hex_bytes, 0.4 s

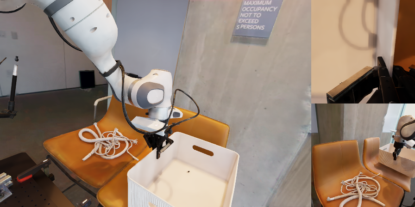R 66 415 520, 10 99 -11, -84 14 53, 5. Camera 562, 5 34 94, 99 -14 0

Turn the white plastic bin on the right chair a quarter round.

A1783A7B87C979441BFF3
